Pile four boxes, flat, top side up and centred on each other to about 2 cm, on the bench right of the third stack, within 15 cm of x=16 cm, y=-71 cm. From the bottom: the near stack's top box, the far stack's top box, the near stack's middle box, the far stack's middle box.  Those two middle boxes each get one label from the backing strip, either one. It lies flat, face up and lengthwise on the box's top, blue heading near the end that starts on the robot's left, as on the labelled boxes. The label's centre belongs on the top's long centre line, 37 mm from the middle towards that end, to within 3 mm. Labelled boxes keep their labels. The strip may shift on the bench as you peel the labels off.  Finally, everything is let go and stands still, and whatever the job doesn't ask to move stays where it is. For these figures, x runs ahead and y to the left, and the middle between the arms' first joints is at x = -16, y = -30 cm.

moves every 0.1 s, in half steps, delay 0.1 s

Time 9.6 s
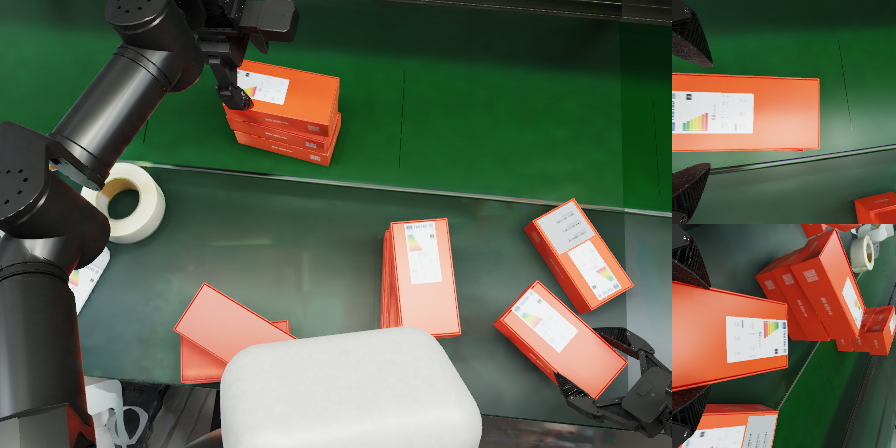C573 R588757276443558558571499570086e575696172 L467736381526596501479507402092e423662299

R501574506
R501546508
R507514513
R505498512
R505492512
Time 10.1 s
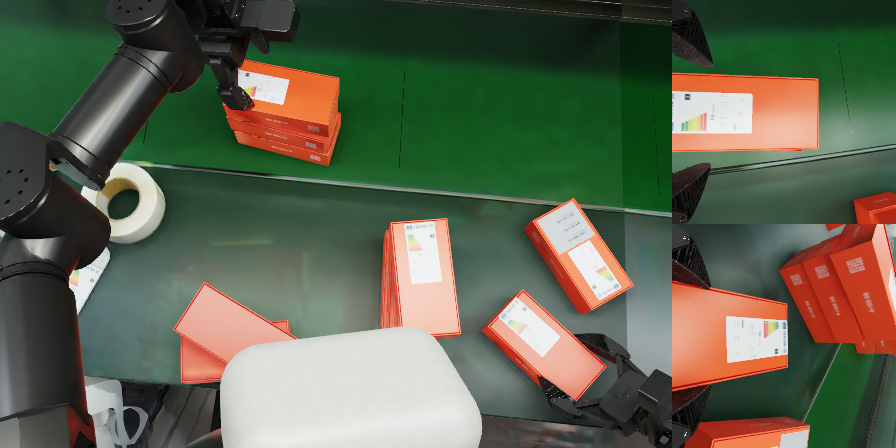C573 R588769275442558557571501570086e577698176 L468736381527596501479507402092e423662299

R505492512
R505492512
R505492512
R505494508
R503498506
hold
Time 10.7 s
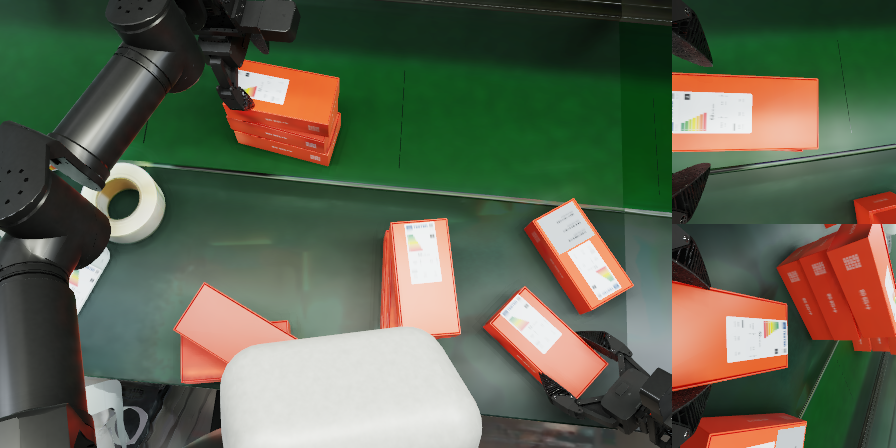C573 R588768276443558559572500570086e577698176 L468736381527596501479507402092e424662299

hold
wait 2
R500506500 L504510502
R498514502 L510522505
R498518502 L514532503
R498518502e510496501 L512536503
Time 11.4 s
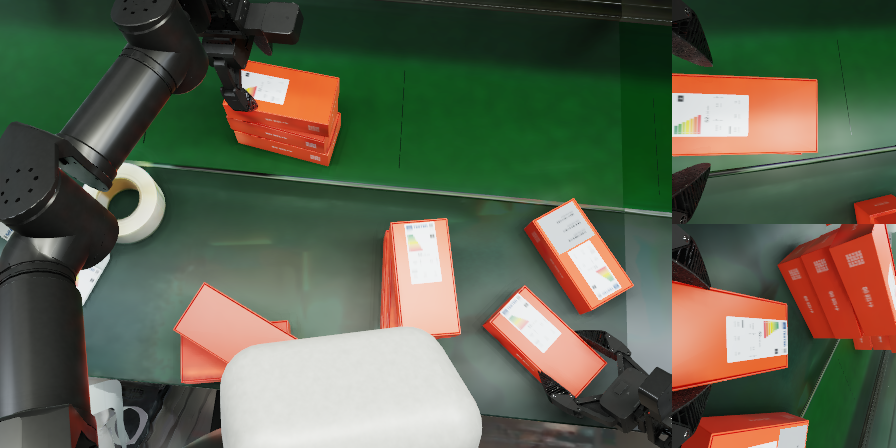C573 R588770277443557559572500570086e578698177 L470740382527596501479507402092e426663299

R498510500500502500514e514490495 L506528501
R498502496500500500507 L502518500e506508497
R497502492498500500505 L502514500e500508498
R497506494 L504514500e502506498
R497490494 L504514502
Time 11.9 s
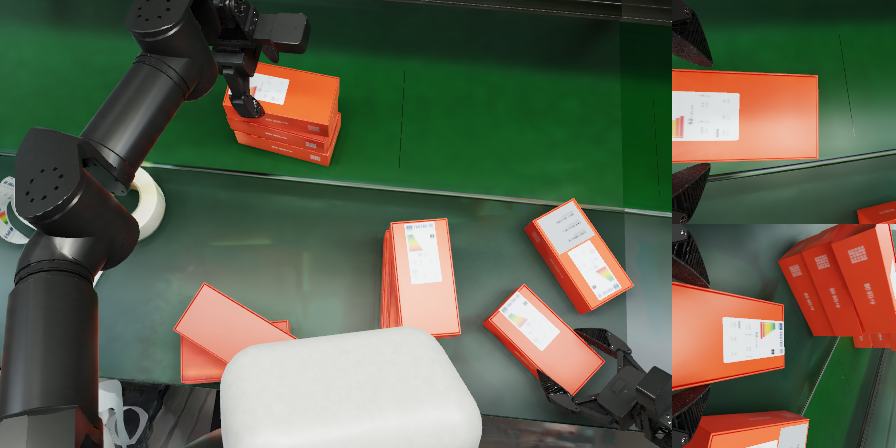C573 R588771278443557560572499569092e579697176 L471745382527596501479507402092e431664299

R497474494 L504516500
R499432494e507470465 L502510500502500500477e498506498
R499400494e508460455 L500504500502500500477
R501376494 L494500501500498500481
R500364496 L494500501500498500482
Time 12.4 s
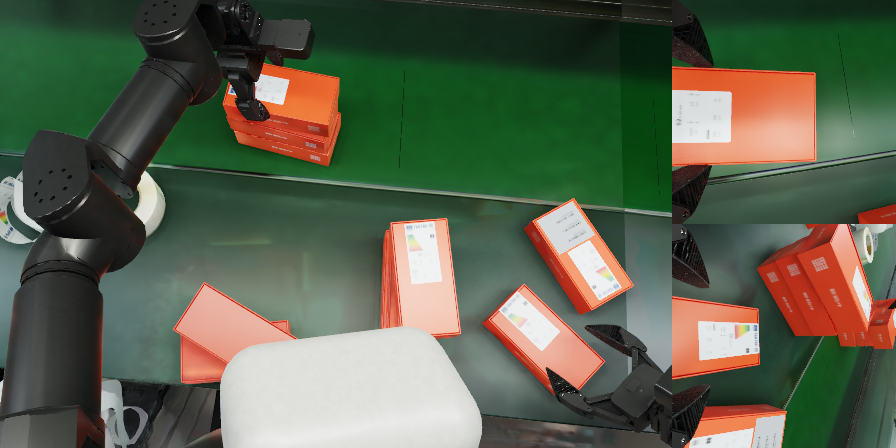C573 R588751278443557560573501568092e581691170 L472747382527596501479507403087e431665299

R488362501500496496500 L494486501500500500482
R476366504500494496500 L494474501
R445382517502490496500 L499436494
R420398529502486496500 L505404486
R393430539500482498500 L512396455504504498490
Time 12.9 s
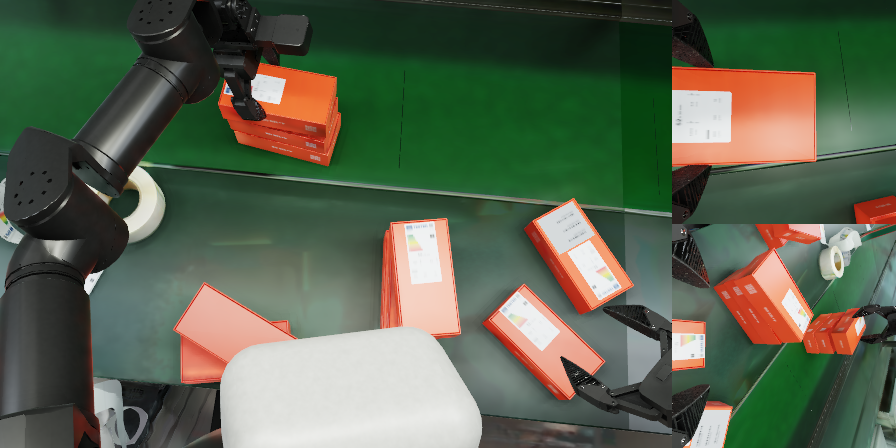C573 R577719281440557556569501573092e585685167 L471738379526597500480506402087e423665297

R380456546502482498500e534524547 L517404422504506498490
R366480548502480500500e535532561 L521438392502508500490
R362490550502478500500 L524466378502508500490
R361496546500478500500 L523486372502508500490
R362496548502478500500 L521492372502508498490
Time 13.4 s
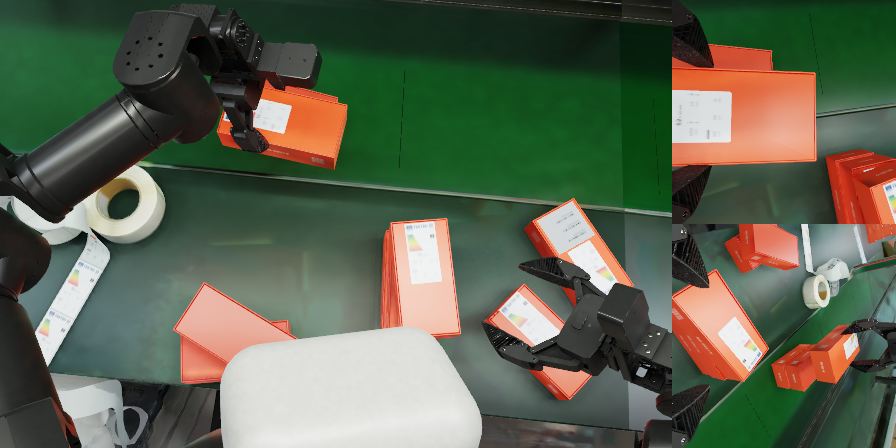C573 R545714294433558546557500582092e595690184 L476725352526597500476506403087e404665291

R362496548502476502500 L521494374502508498490
R364494548502476502500 L519494374502508500490
R364496548502478500500 L518494386502508500490
R364496548502478500500 L517496396500508500490
R372494547502480500500 L510496431
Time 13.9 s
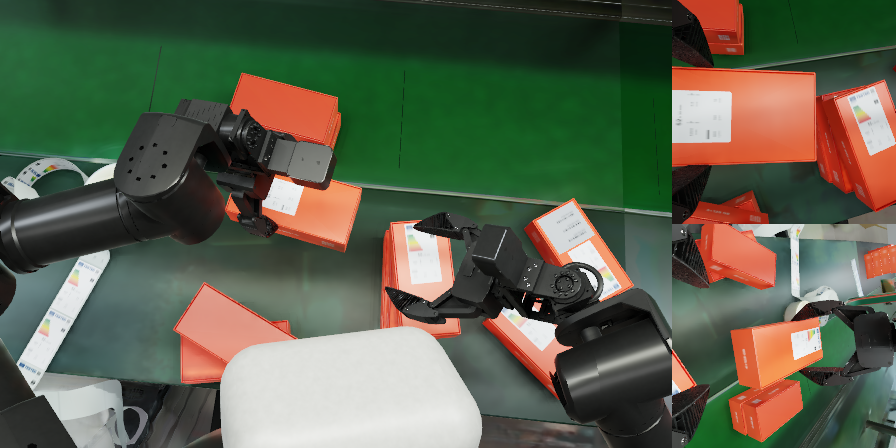C573 R511714306425557533540500592092e598698217 L481725321526596498470506405087e396668284

R381496544502482500500e438520624 L508496457
R416496531502488500500 L501496486
R447498517500492500500 L500496498
R479500510 L498496504
R494500504 L500496504
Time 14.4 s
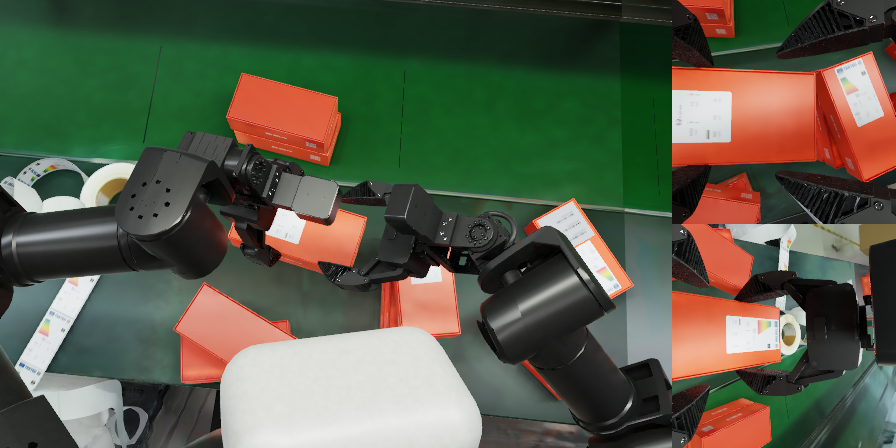C573 R492713313422557526531500595092e589702237 L482725315526596498469506405087e395669283

L500496504
L500496502
L500496502
L500496502
L498498502
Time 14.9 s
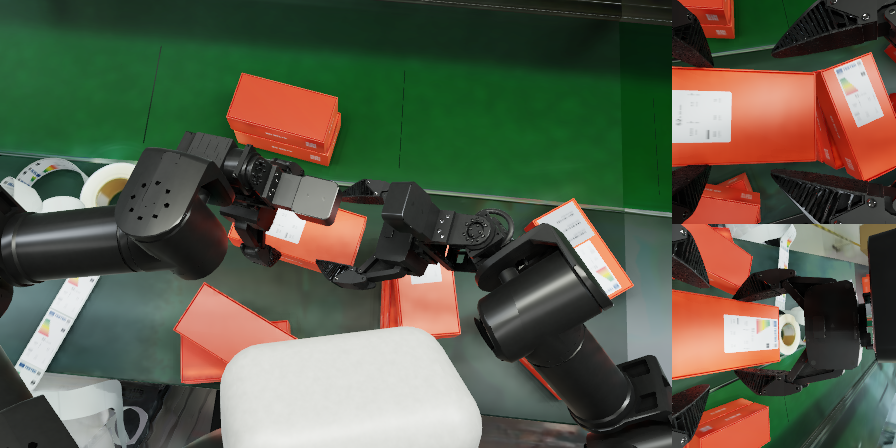C573 R492713313422557526531500595092e588702238 L482725316526596498469507405087e395669283

hold
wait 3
R488508503
R477516508498498500500
R478526506
R486530505
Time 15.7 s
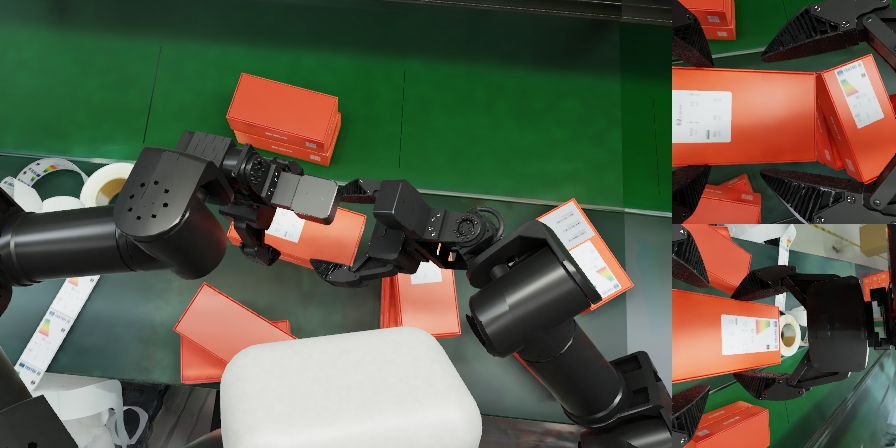C573 R489716314422557525530500595092e587702239 L482724316527596498469507405087e395668283

R492528501
R496522496
R498518498
R498522498
R498516498500498500478
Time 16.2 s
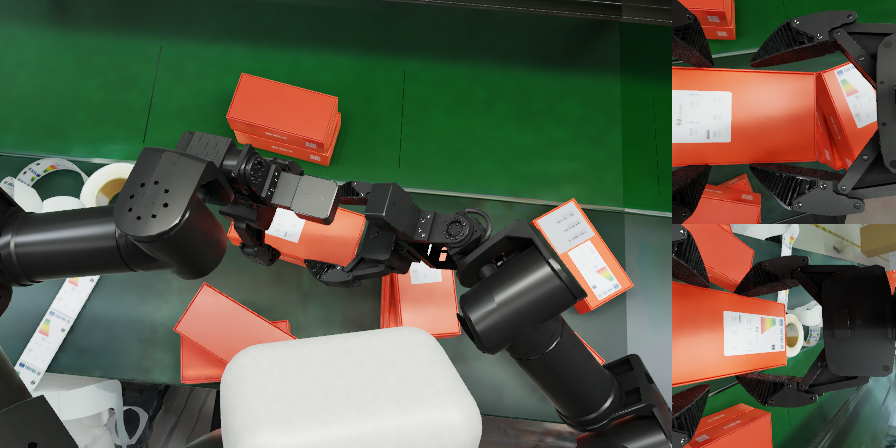C573 R487721315422557525530500595092e586703238 L482724316527596498469507405087e395669283

R500508498500498500478
R502504500500500498482
R504504500500500498484
R504502498500500500484 L502500500500500500514
R504502498500500500484 L502498500500500500505
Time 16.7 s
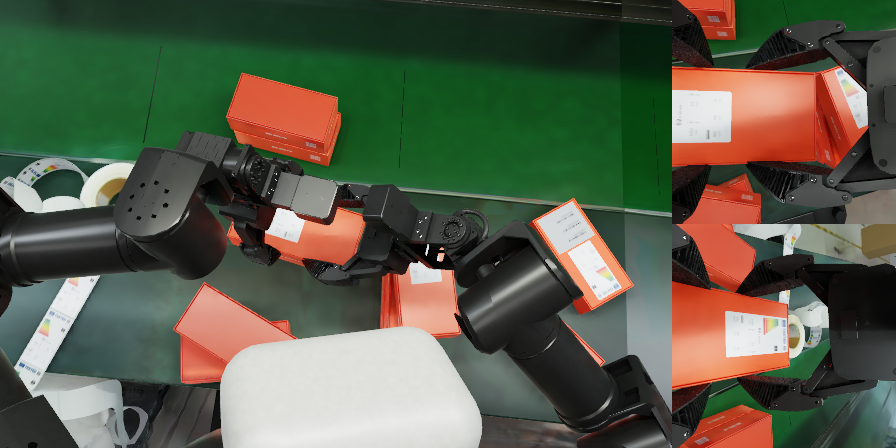C573 R487722315422557524530500596086e586703237 L482724316527596499469507405087e395668283

R502504498
R498496500
R496494502 L496486498
R498496502 L492470499
R514496495500502500490 L466456499502508500500
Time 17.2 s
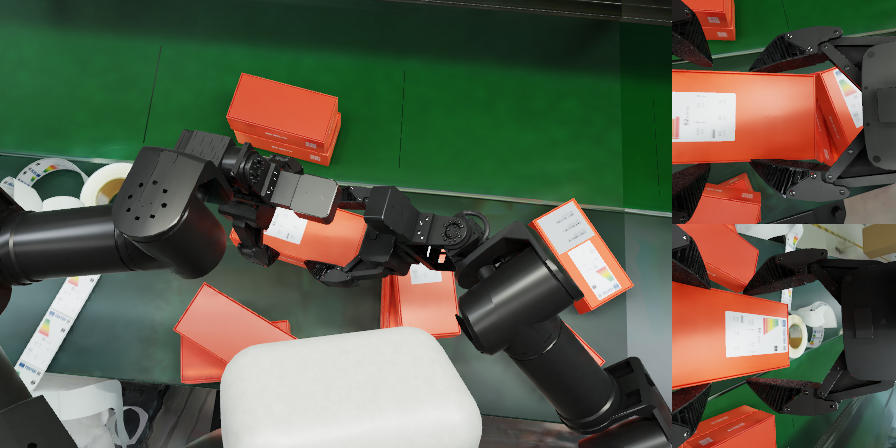C573 R488723314422558524530500595086e588703235 L481721316527596498469507405091e392666281

R527496490500504500490 L442452497502516502500
R566500476500510500490 L399478495504530506500
R595502464500514500490 L373504489506544505500
R621504456500518500490 L352520483505546508460
R628504451498518500490 L348520483507546509460
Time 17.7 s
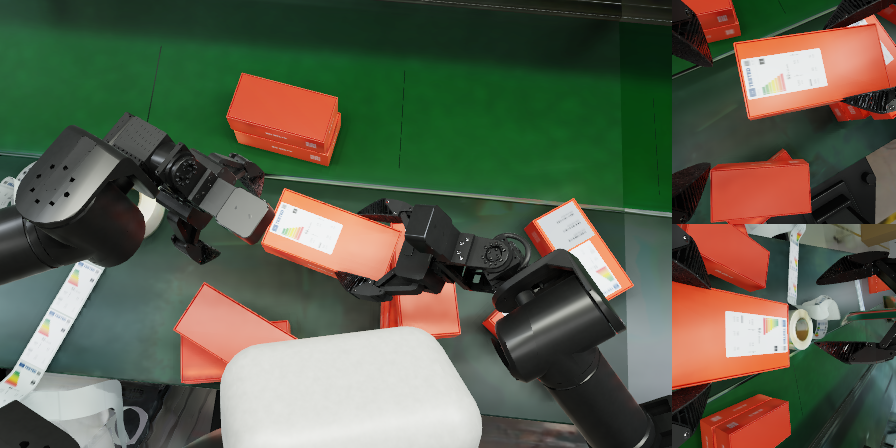C573 R505721308424557532538499592086e595700219 L457717312523597494438510422086e376655266

R636508448498520498490e526464355 L346520483507546509464
R636506448498520498490e506462353 L346520481505546510481
R634508446498522498490 L346520481505546510494
R636508448498522498490 L350522479505548510500
R636508444496520498490 L352522481503548510500
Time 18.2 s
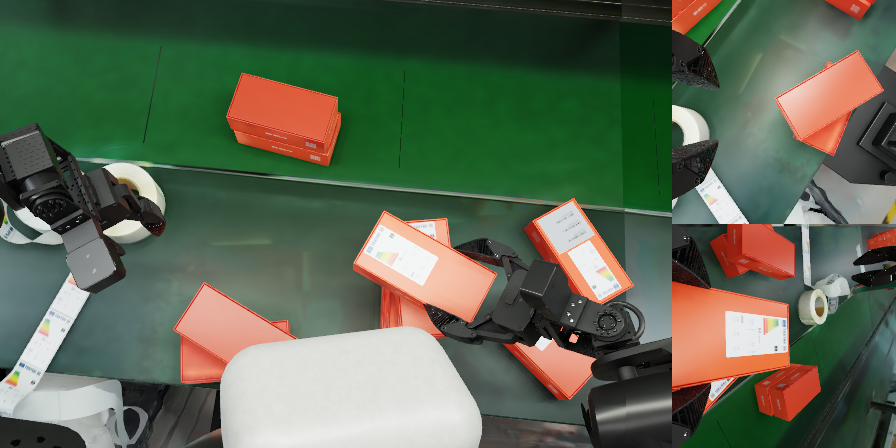C573 R536721297430557543551499586086e598691188 L424721308513599493410509457050e366642248

R638508448496520498490 L352524481503548508500
R638508450498522500490 L362544482505548508500
R638510450498522500490e445484438 L370562483507550507500
R630528451498520500490e450494458 L404592484504548506500
R625544455498520498490 L431614488504546504500
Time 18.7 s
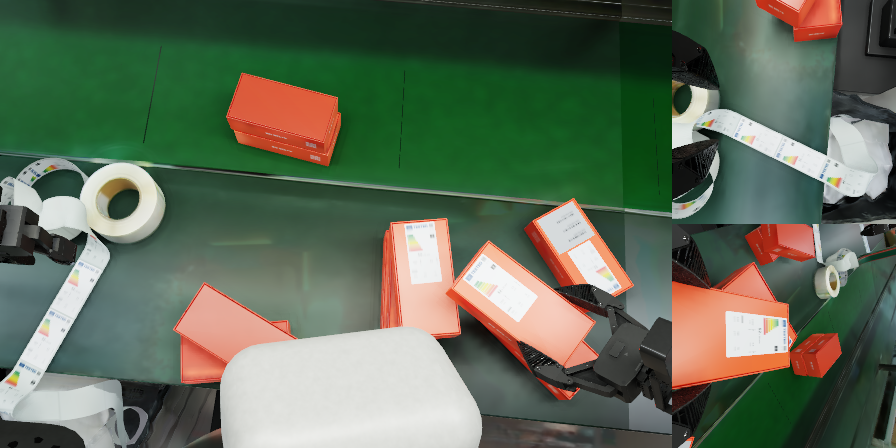C573 R573723283438557554565499576086e587684167 L387735303501600496400501508050e365641245

R597578462496516500490 L465638487504544500500
R572600472498512500490 L483654487502540500500
R537612483498508502490 L502654482500536498500
R515610493 L512636477498528498500
R500580498 L504592482498516500500
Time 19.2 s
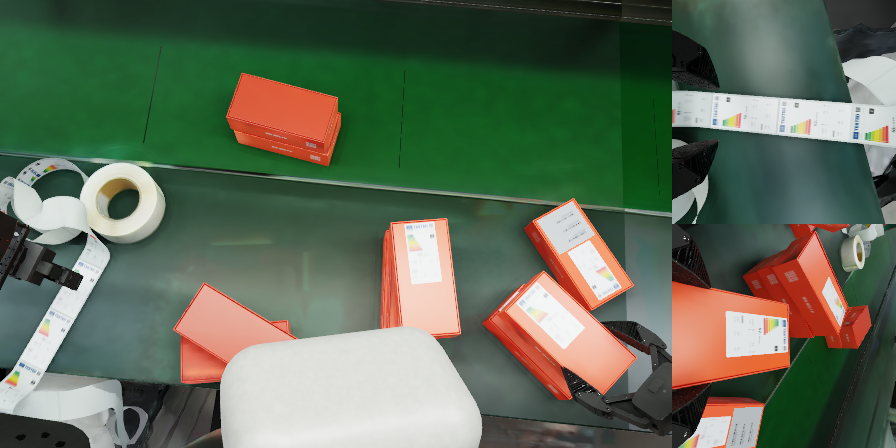C573 R589748276444558559572499570086e582687166 L381769304500600502408499539050e366647249

R498550500e494522519 L505558484496508498500
R498520504 L499526494
R498506502 L499510494e499512494
L499504494e499508492
L502504496
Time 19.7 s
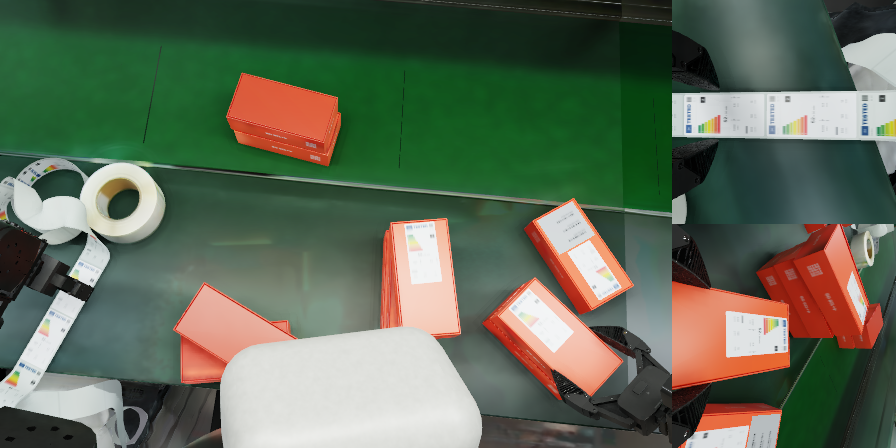C573 R589754276444558559572499569086e581690169 L382776302500600500409500542050e368652250

L502502498
L502502496
hold
hold
hold
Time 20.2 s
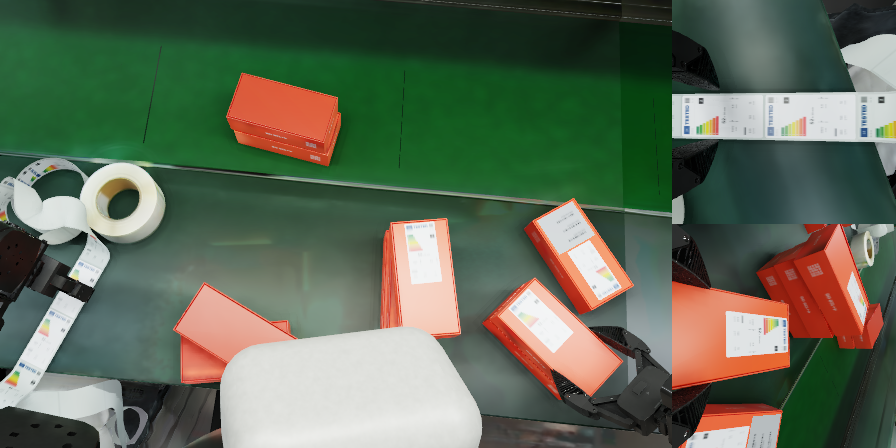C573 R589754276444558559572500569086e581690169 L382776302500600500409500542050e368653250

hold
L500504500
L498512502
L498516502
L498516500
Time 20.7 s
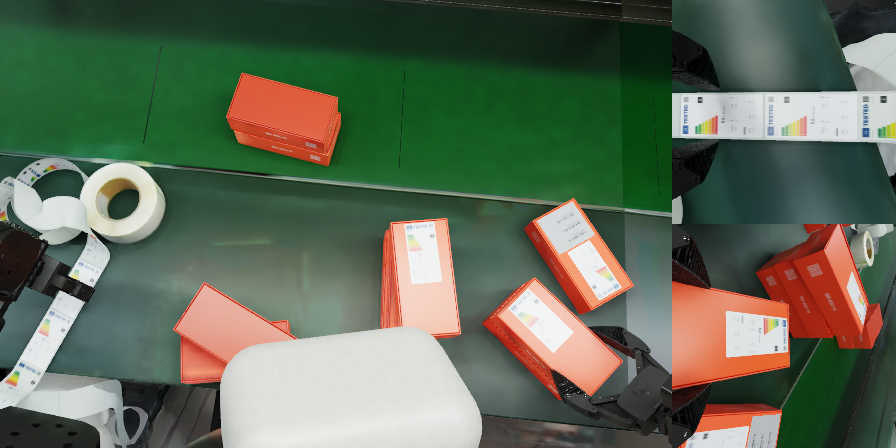C573 R589754276444558559572500569086e581690169 L382778303501600500409500542050e368654251

L498516498
L500514498
L500514498
L500512498
L500508498
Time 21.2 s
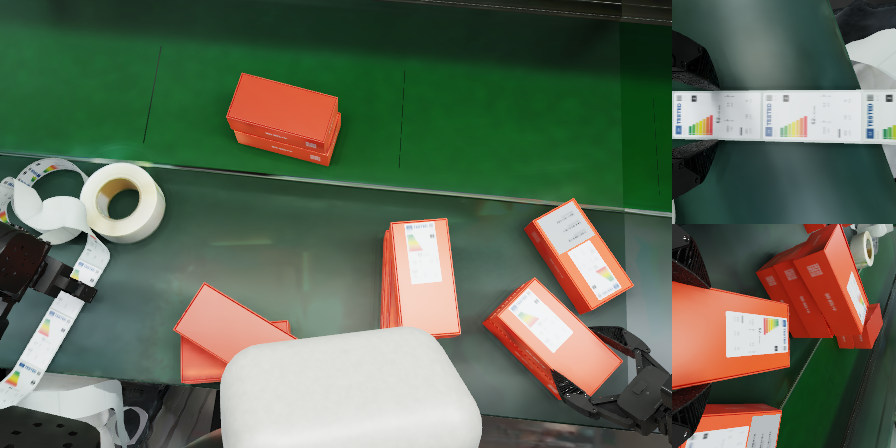C573 R589754276444558559572500569086e581690169 L382780302501600500409501542050e368655251

L500504498
L500500498
L500498498500502502489
L498496498500502502489
L498498498500500500490
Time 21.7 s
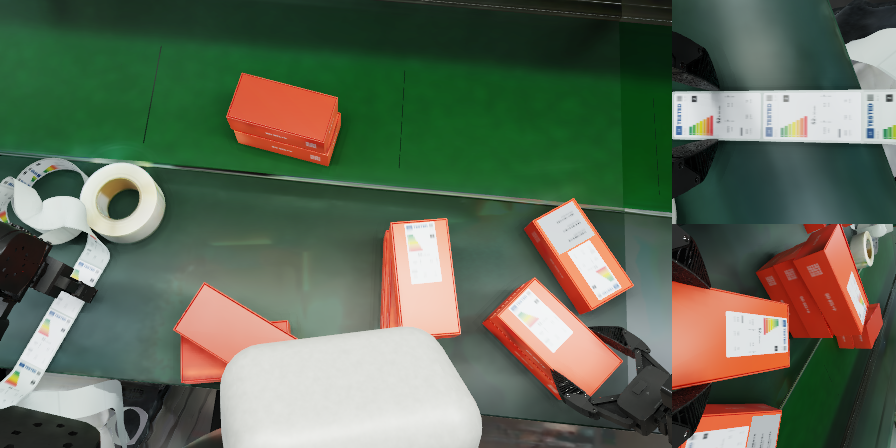C573 R589754276444558559572500569086e581690169 L382780302500600500410500543046e368655251

L498500498500500500492
L498500498500500500493
L498500498500500500493
L500500500
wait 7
R502506500 L500496500
R502512500 L500494500
R502516500 L500478502500496500490
R504516500500498500490 L498464504502494500490
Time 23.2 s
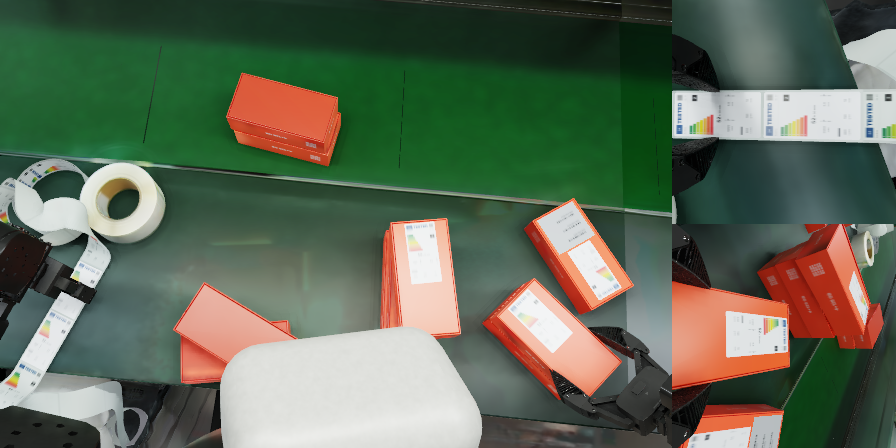C573 R589756276443557559572500569086e581691170 L382778301500600499409501542045e368653250

R504510500500498500514 L497424508502488500504
R502502500500498500507 L497390506502480500500
R500500500500500500505 L495364516504476502490
R502504498 L493356515504476502490
R504504496 L511368513506470501504
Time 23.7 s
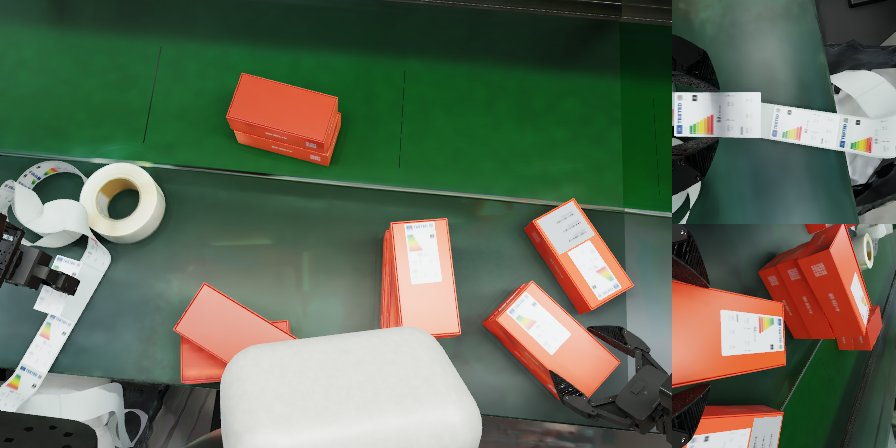C573 R589756277442556559571500570092e582691171 L383752300501600498403501525045e365642245

R502504496 L527384506504464502500
R502504498 L569430488502454500490
R502504498 L599468482504444502490
L623502455498442500504
L630512451496442500500e502484500
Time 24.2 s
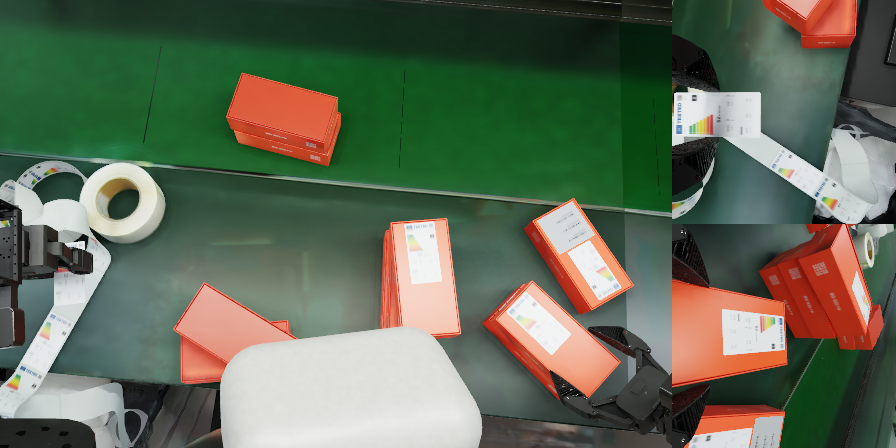C573 R589756277443557559571500570092e582691171 L403735299500600502403500477045e364633239

L634516450496444498490e501508516
L585508465498468498490
L590508468500470496504
L561506483500472500500
L599508465498468496490
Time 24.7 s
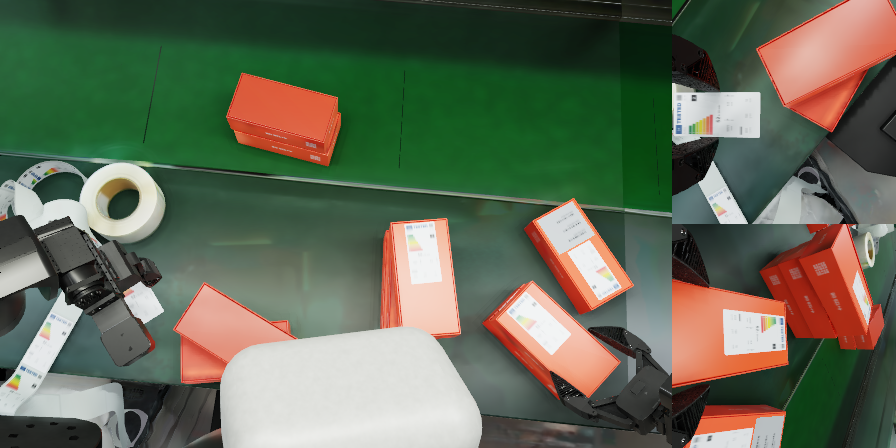C573 R589757276443557559572500570092e582691171 L426738290500600500417500444045e366641243

L620512468500446500490
L637530456497446494490e550686564
L627546457497448492504e575690554
L583550463495470490500
L538548475494488495490
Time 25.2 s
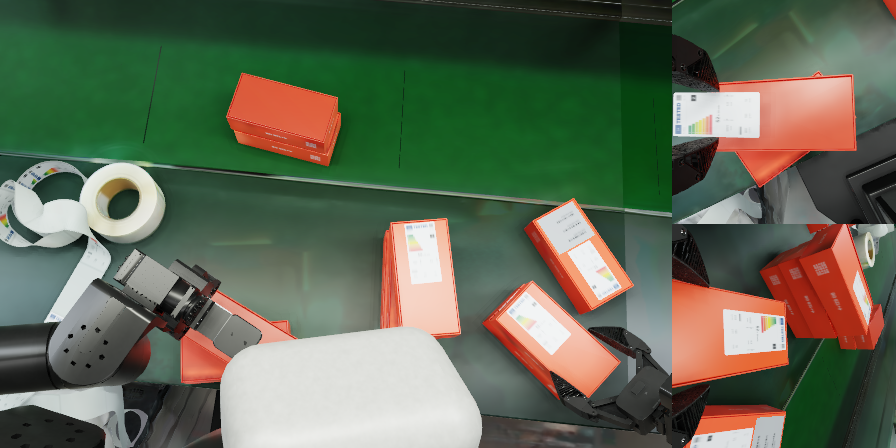C573 R589757276443557559572500570092e582691171 L450746284500600500447500415045e374669253

L504526498500492500490
L504508498500498498504
hold
L498498504500500500490
L498500504
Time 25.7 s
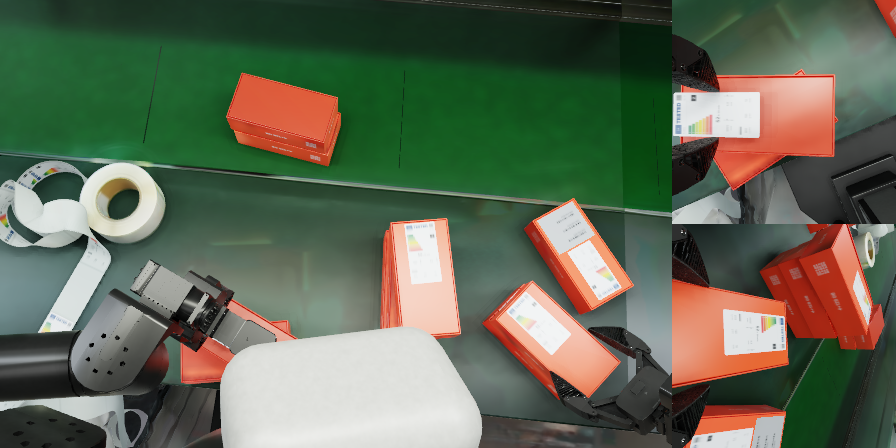C573 R589757276443557559572500570092e582691171 L450749284500600500449500414045e376674253

L498500504502498500504
hold
L500500500500500500490
hold
L498500500500500500504
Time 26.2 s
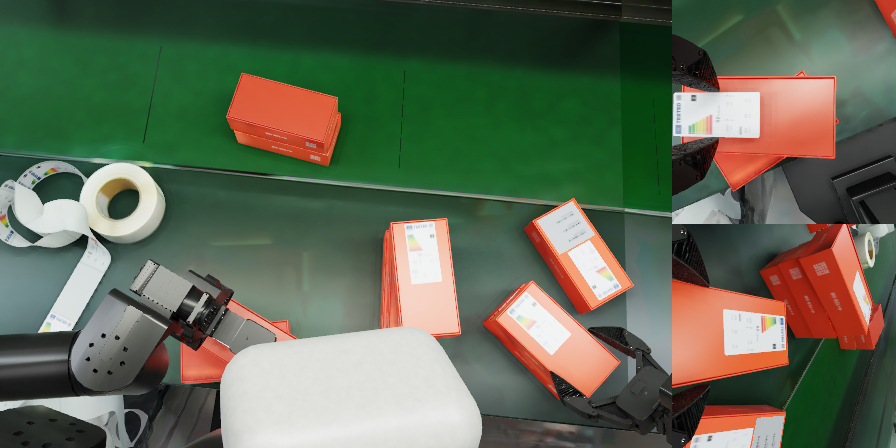C573 R589757276443557559572500570092e582691171 L450749284500600500450500414045e376674253

L500504500
L500508502500502500490
L502508500
L502506498500502500504
L502506500
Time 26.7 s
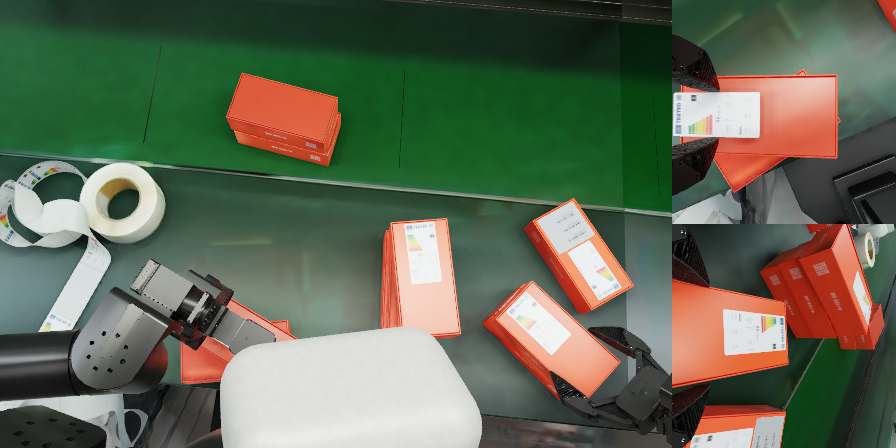C573 R589757276443557559572500570092e582691171 L450750284500600500449500414045e376674253

L502508498500500500490
L502508498
L502508498498500500504
L502506500e501496510
L500506500500500500490e501494510
